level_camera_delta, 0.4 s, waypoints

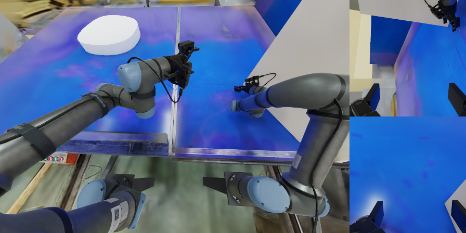R 534 717 673, -7 56 82, 96 -19 21, 87. L 79 311 437, 71 29 64, -13 95 -29, 87. Camera 749, -2 88 47, 100 3 0

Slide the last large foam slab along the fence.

R508498505500501499501 L500500500500500500501
